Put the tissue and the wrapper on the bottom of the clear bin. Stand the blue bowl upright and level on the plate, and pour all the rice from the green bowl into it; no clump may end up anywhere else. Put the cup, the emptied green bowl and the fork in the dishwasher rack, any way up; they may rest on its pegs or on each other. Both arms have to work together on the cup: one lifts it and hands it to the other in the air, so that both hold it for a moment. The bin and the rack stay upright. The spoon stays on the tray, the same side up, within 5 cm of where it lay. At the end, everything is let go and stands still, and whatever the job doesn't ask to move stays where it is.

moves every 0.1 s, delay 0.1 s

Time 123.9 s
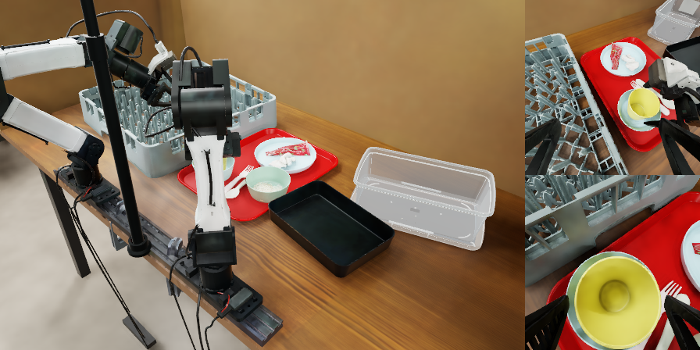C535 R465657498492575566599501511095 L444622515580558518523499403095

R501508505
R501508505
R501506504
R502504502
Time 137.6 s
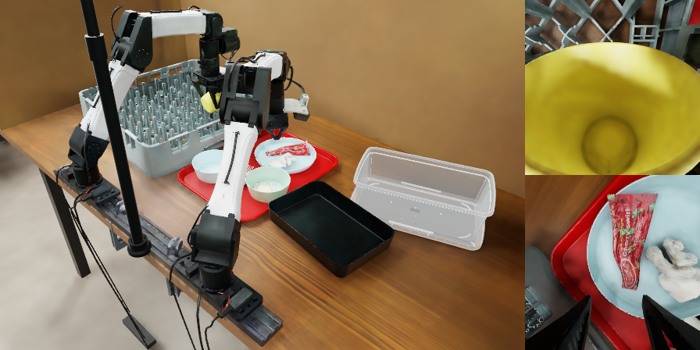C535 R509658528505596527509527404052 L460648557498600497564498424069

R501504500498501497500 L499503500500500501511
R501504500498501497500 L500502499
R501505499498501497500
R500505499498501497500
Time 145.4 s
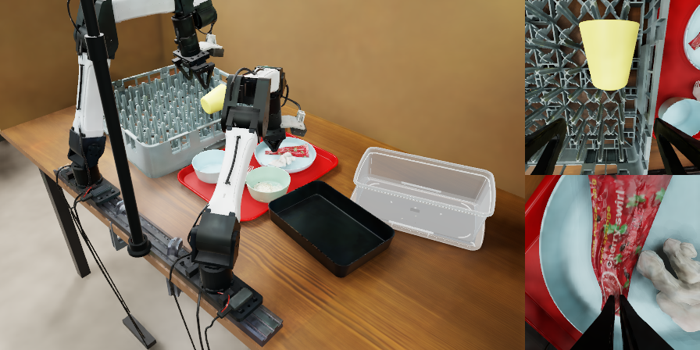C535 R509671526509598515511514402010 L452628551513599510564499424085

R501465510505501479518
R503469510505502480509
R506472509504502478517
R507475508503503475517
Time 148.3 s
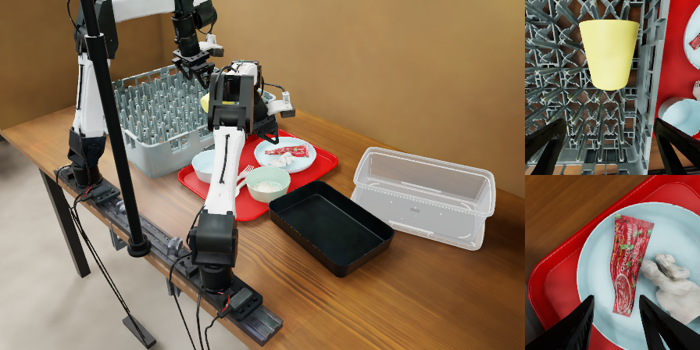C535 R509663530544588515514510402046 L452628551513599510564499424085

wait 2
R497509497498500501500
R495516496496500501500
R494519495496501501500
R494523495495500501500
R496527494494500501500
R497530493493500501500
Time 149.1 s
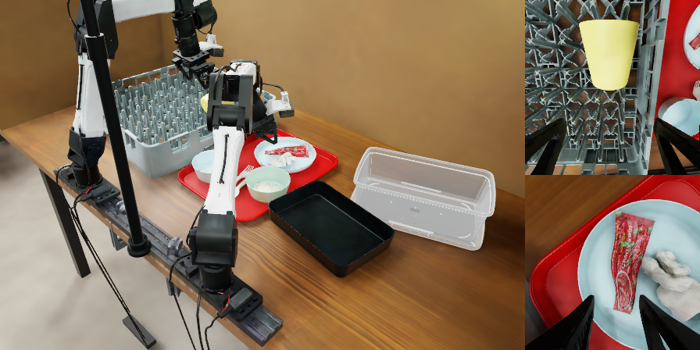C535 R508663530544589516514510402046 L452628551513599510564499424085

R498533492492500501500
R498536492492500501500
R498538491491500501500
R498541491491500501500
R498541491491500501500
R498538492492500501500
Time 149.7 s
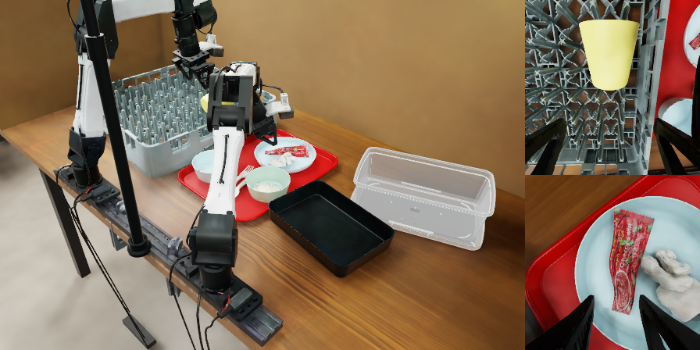C535 R508665529544589514514509401046 L452628551513599510564499424085

R498535492492500501500
R498534492492500501500
R498534492492500501500
R498533493493500501495
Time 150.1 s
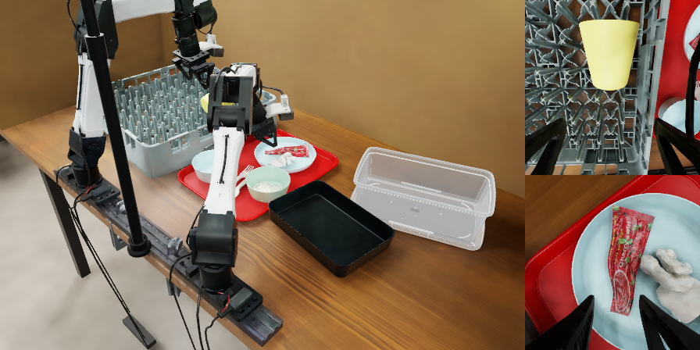C535 R508667529544589513514507401046 L452628551513599510564499424085

R498527494494500501495
R498516496497500501492
R499506498499500500492
R499502499500500500492
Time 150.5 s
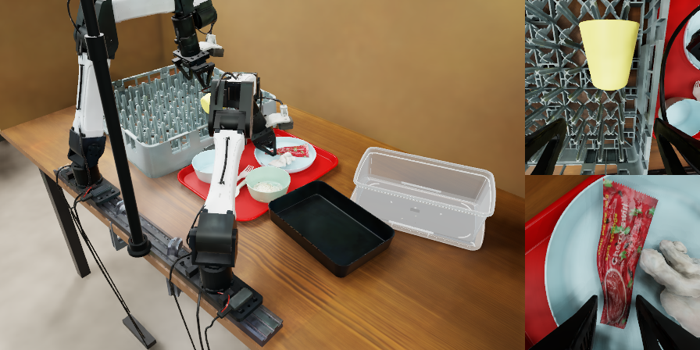C535 R508674527543590508514502401036 L452628551513599510564499424085

R500501500500501500492
R500500500500500500492
R500500500500500500492
R500500500500500500492
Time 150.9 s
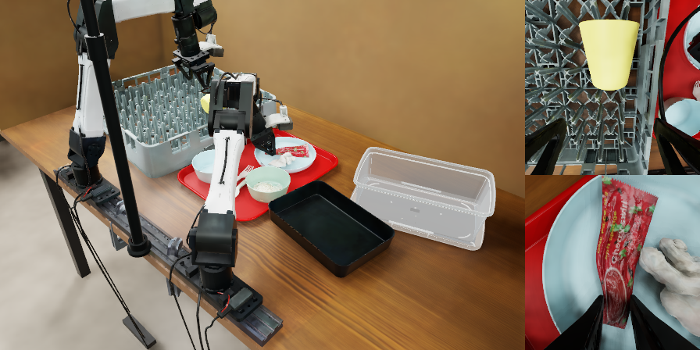C535 R507674527543590508514502401027 L452628551513599510564499424085

R500500500500500500492
R500500500500500500495
R500500500500500500495
R500500500500500500506
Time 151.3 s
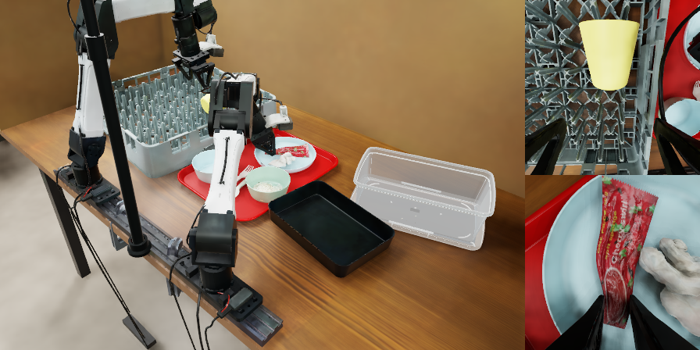C535 R507674527543590508514502401027 L452628551513599510564499424085

hold
hold
hold
R500476502505500499500
R501453504509500499500
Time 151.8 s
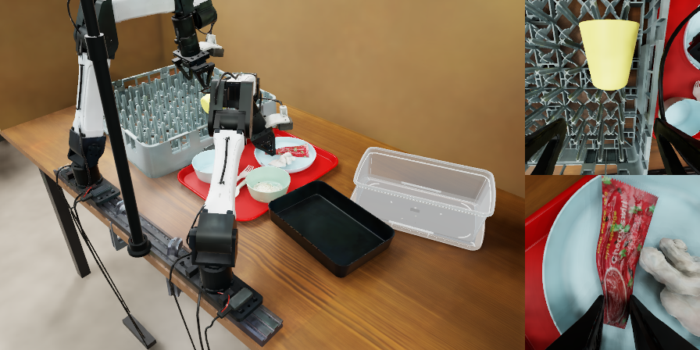C535 R507674527543590508514502401027 L452628551513599510564499424085

R505432501513501498500
R509412501517501497500
R509423503515501498500
R517438496511502498500
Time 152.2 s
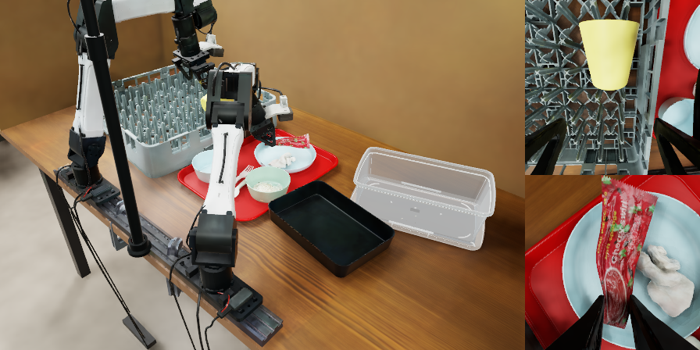C535 R507658527544588517514512402027 L452628551513599510564499424085

R525458486505504499500
R534469477500505499500
R540469474499505499500
R540467474499505500500
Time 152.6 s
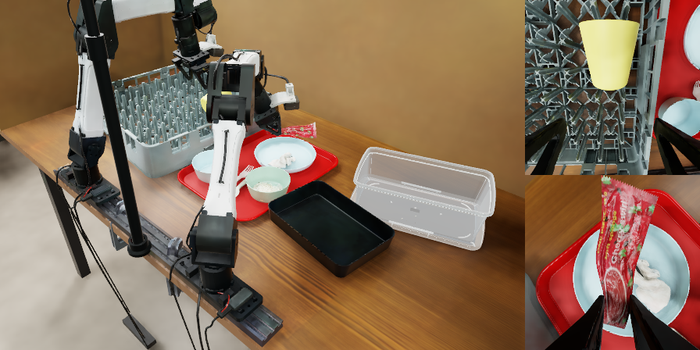C535 R513654522544588514510511401027 L452628551513599510564499424085

R537466474499504500500
R536466475500503500500
R537466476501503500500
R537468473501503500500
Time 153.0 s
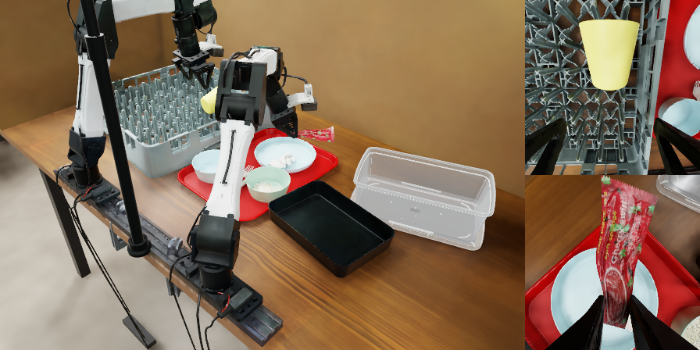C535 R525650513544590506503505400027 L452628551513599510564499424085

R538471472500504500500
R537474471500504499500
R538476472501503499500
R538476472503503499500
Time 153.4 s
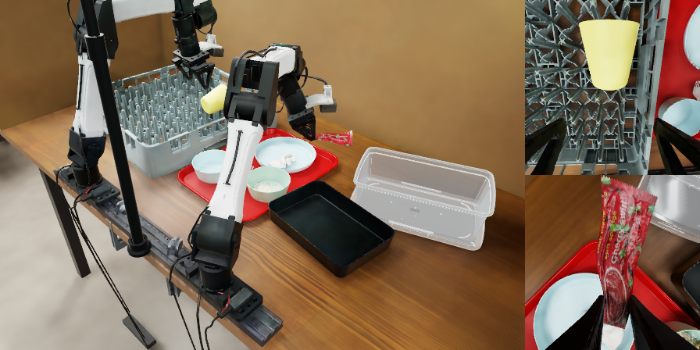C535 R535649505543590500498501400027 L452628551513599510564499424085

R539476473504503498500
R538477473504503498500
R537479473503503498500
R537480473503503498500
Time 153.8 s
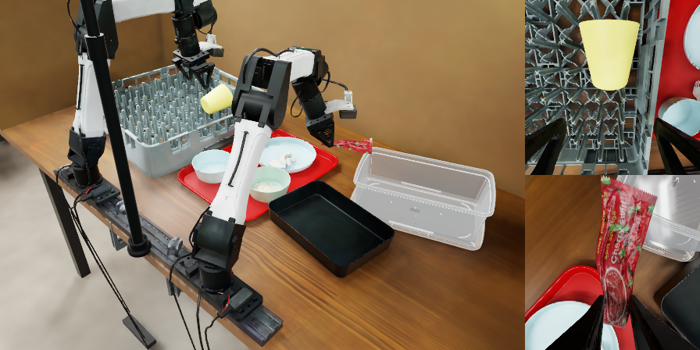C535 R547649496542591497492500400027 L452628551513599510564499424085

R538480473504503498500
R538480472504503498500
R538480472504503498500
R538481473504503498500
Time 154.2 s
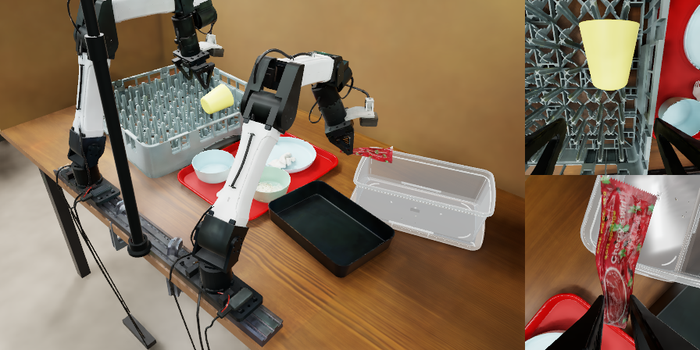C535 R560649487542591494486500401026 L452628551513599510564499424085

R538482474503503498500
R539479476504503497500
R543476478505503495500
R535477485506503495500
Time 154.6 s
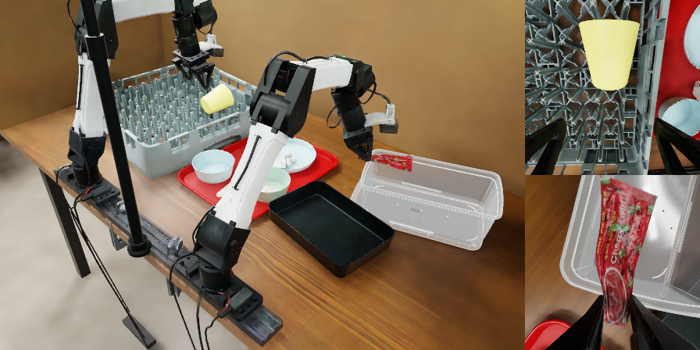C535 R570649478541591492481500402026 L452628551513599510564499424085

R535479485505503495500
R536483484504502496500
R539488481504502496500
R543496474502504497500
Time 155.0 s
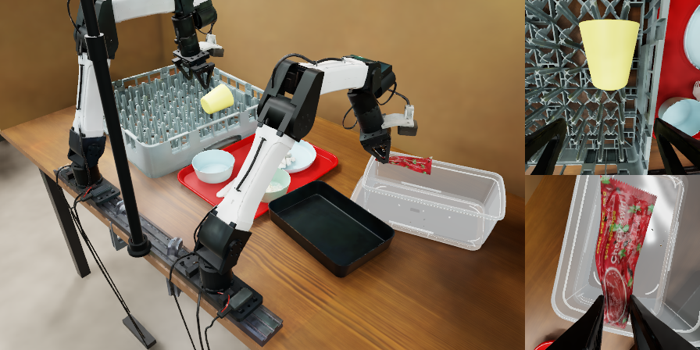C535 R580646472543590493477504403026 L452628551513599510564499424085

R540507474501504499500
R538512478
R529521485501501499500
R521527489
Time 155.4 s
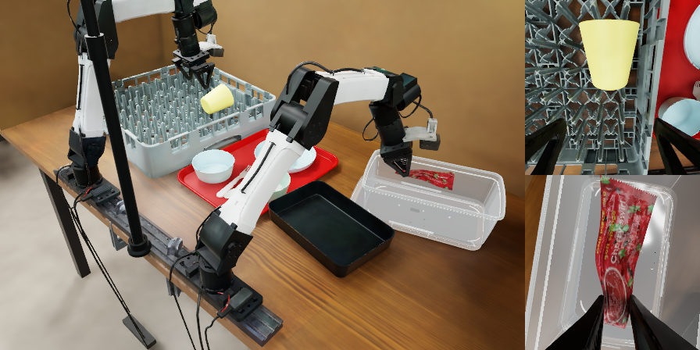C535 R591652464543590491472504404026 L452628551513599510564499424085

R511525492499499501500
R505531492498499503500
R506530493
R506528492
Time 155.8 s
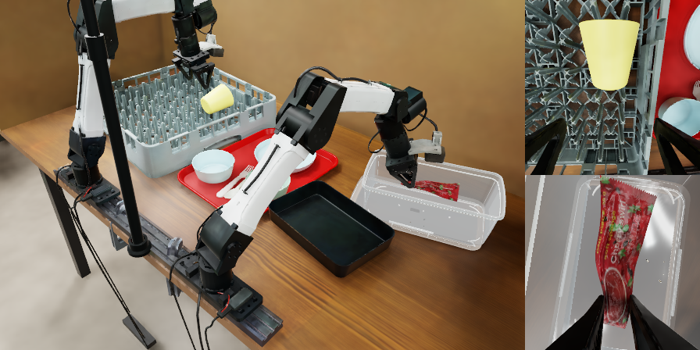C535 R593659464543590491472504404026 L452628551513599510564499424085

R505521491
R505517492
R506514493
R506514493
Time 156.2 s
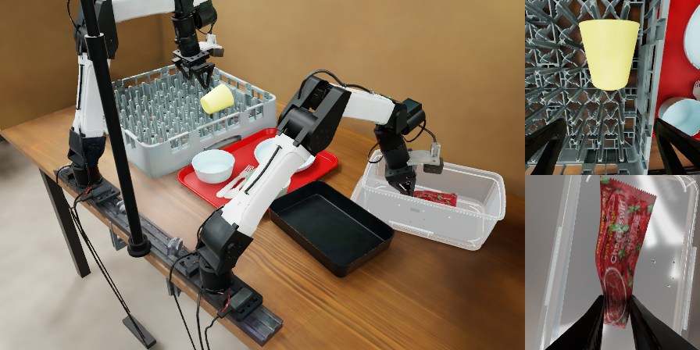C535 R593666464543590491472504404026 L452628551513599510564499424085

R506514492
R506513493
R505512493
R505512493
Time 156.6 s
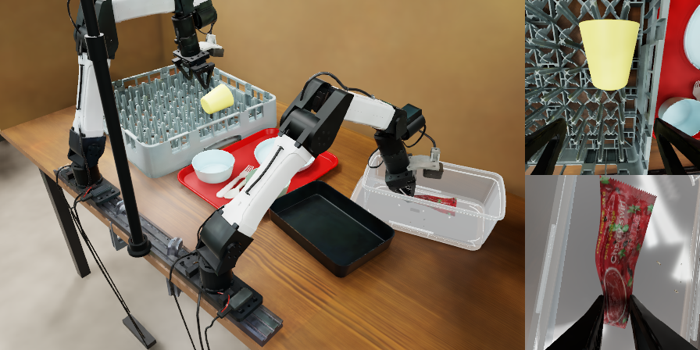C535 R594670463543590491472504404026 L452628551513599510564499424085

R505512493
R505510493499500501516
R504507493499500501516
R505504493499500501510
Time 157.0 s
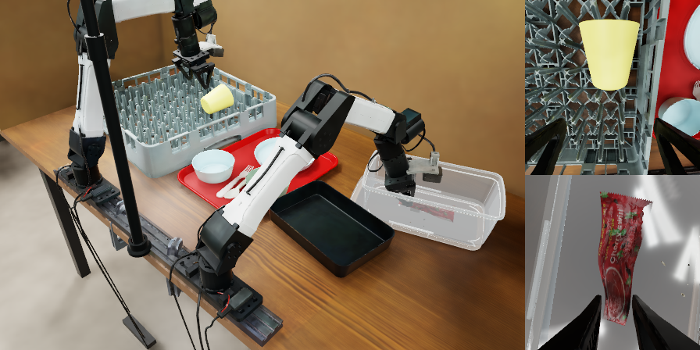C535 R594672463542590491472503404041 L452628551513599510564499424085

R505501494
R505501494
R506500494
R505499495
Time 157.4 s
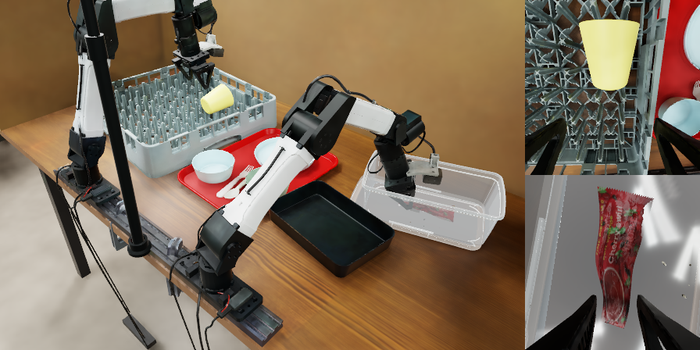C535 R594673462542590490472502404041 L452628551513599510564499424085

R504498498
R502497501
R502497502
R502497502
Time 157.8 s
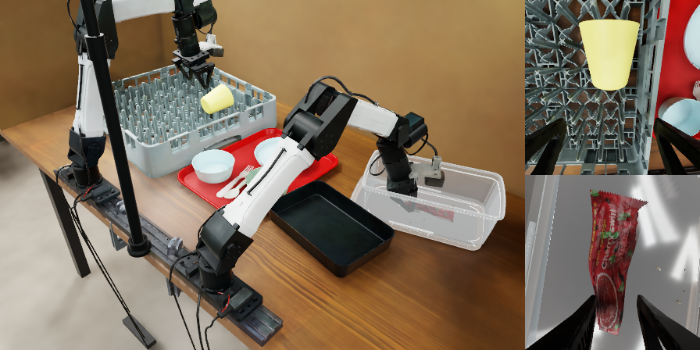C535 R595673461541591489472502404041 L452628551513599510564499424085

R502497502
R502497502
R501498501
hold
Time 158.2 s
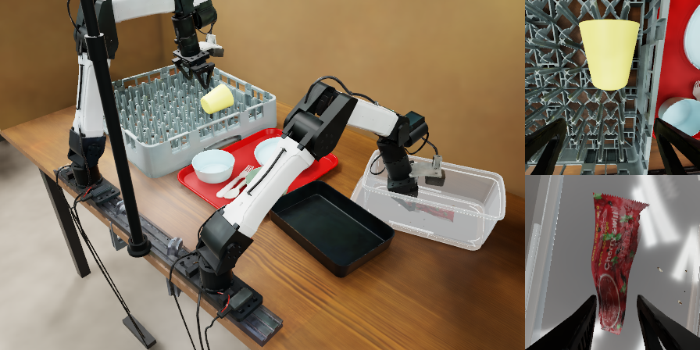C535 R595673462542590490472502404041 L452628551513599510564499424085

hold
hold
R501478503502500497500
R502455505504500495500
R500435506505500494500
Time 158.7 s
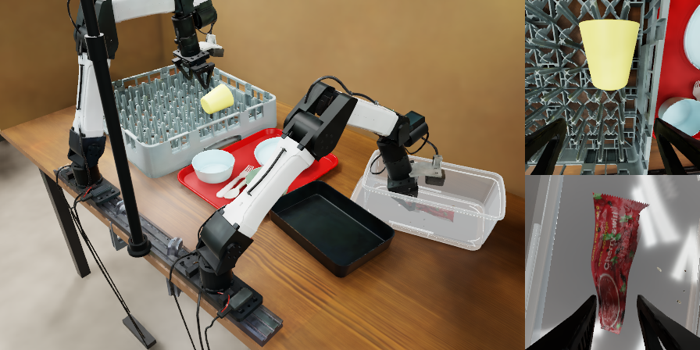C535 R595673461541591489472501404041 L452628551513599510564499424085

R500415509506500492500
R503424509507500491500
R500422512508499490500
R490425511506497492500
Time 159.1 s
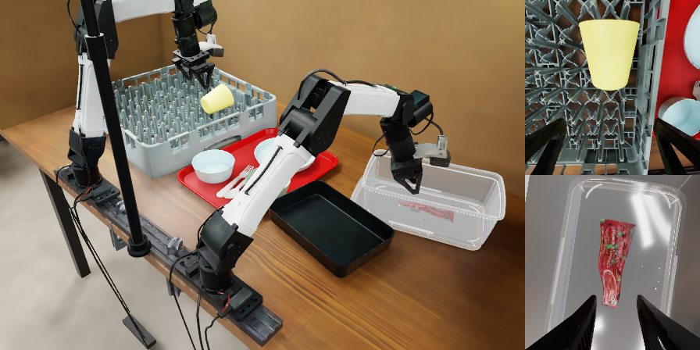C535 R595657461542590491472503404041 L452628551513599510564499424085

R479439517504493496500
R473449525503489497500
R467467529502485499500
R463481530501482501500
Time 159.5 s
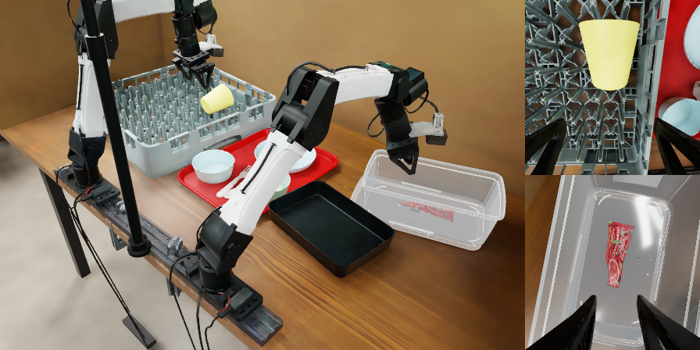C535 R588645466542590494480503402041 L452628551513599510564499424085

R460487528500481502500
R460490528500481503500
R461491528500480502500
R460490528500480502500
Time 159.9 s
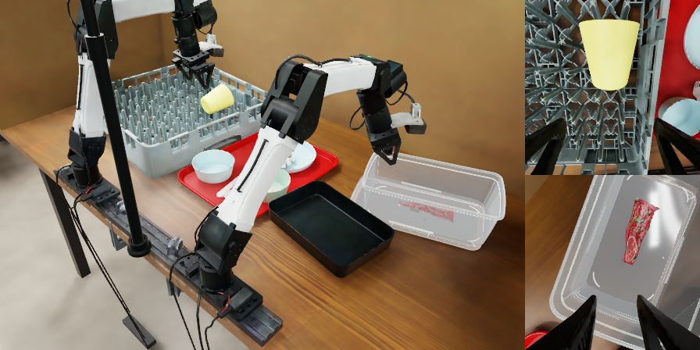C535 R577646475538592500499501400041 L452628551513599510564499424085

R460489528501480502500
R460488528501480501500
R460489527501480502500
R460489527501480502500
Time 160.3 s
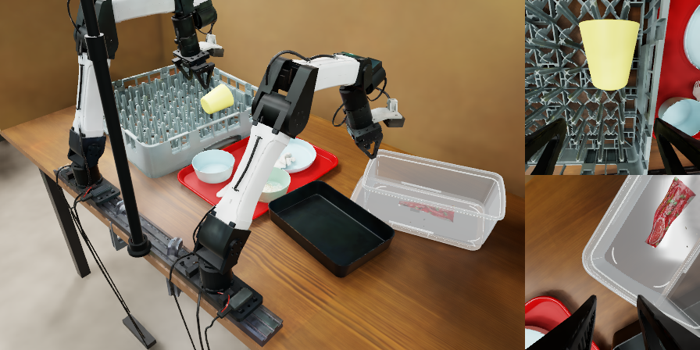C535 R566647484534594506518499402041 L452628551513599510564499424085

R461488529502480502500
R461488529502480501500
R461484531503480501500
R462480532504480500500
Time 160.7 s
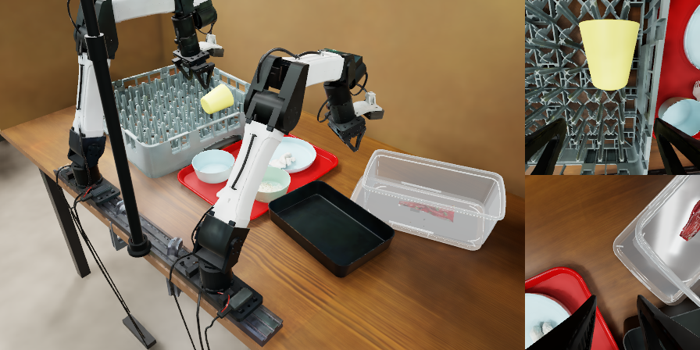C535 R555647494529595512537500407041 L452628551513599510564499424085

R474479523504486500500
R474481522504486500500
R470486523503484501500
R462491526501481502500
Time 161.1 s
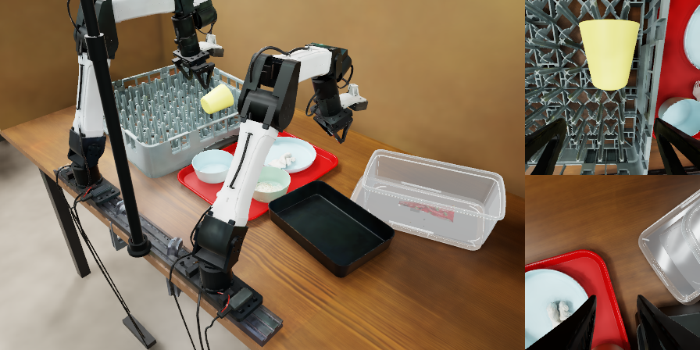C535 R549645500526595516549501413041 L452628551513599510564499424085

R458492530501480503500
R459498530500480503500
R460506529499480504500
R460512526498480504507
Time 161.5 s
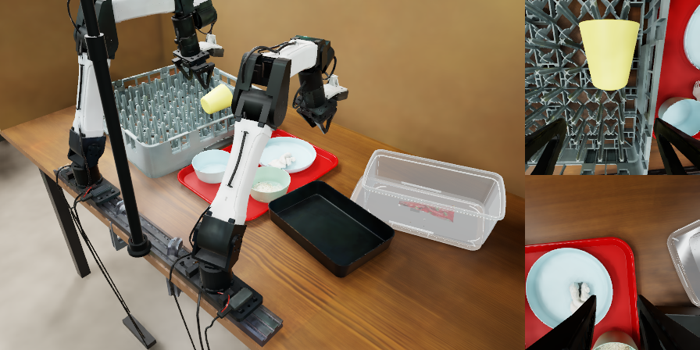C535 R537643508521596521564503424041 L452628551513599510564499424085

R460514526498480504507
R464517523498482504515
R469517520499485504513
R474517515499488504506
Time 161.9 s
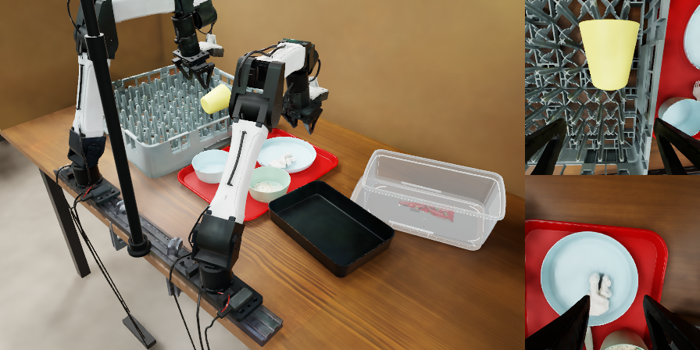C535 R526650516512597521578504438059 L452628551513599510564499424085

R482510511500492503500
R486508509500494502500
R489508508500495502500
R489510507499495502500
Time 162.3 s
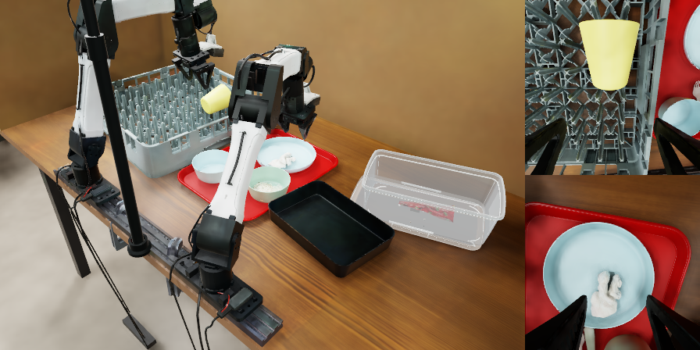C535 R523653517509598520581504442060 L452628551513599510564499424085

R489510506499496502500
R488509505499496502500
R488507505499496502500
R489507506499496502500
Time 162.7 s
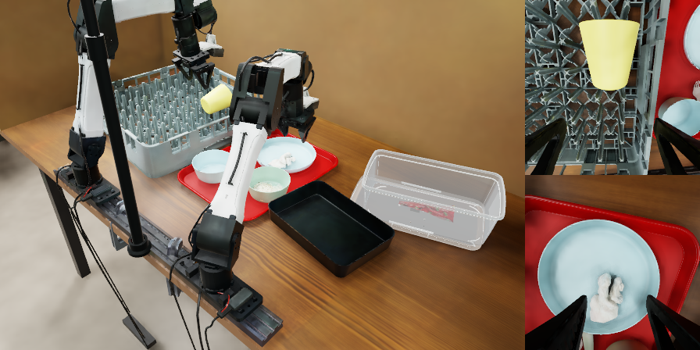C535 R522657518508598518582504444060 L452628551513599510564499424085

R489508505499497501500
R490506504499497501500
R490503504
R491501504
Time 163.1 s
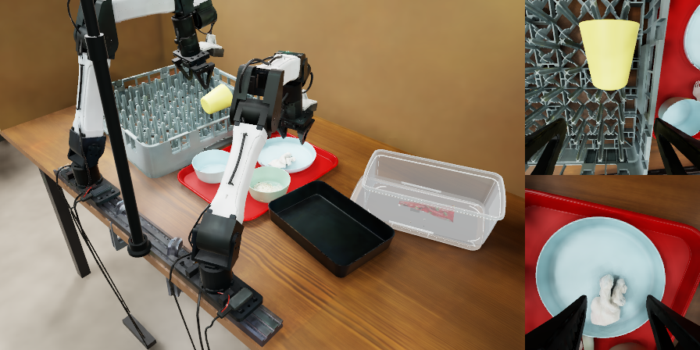C535 R522659519507598517583503444060 L452628551513599510564499424085

R492500503
R491500503
R491500503
R493500503
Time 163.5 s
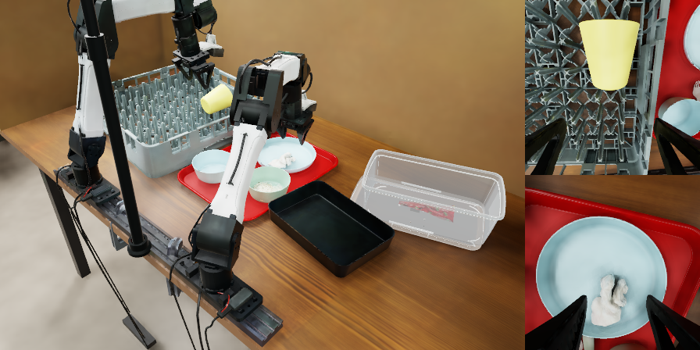C535 R521659519507598517583503445060 L452628551513599510564499424085

R496500501
hold
hold
hold
